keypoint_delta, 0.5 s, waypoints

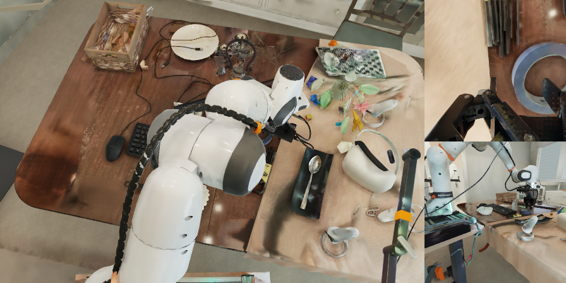R 222 1005 539, 0 100 -4, -90 2 44, 60. Camera 1065, 0 89 45, 100 0 0

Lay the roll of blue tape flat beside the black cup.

R500540503503501506495498509
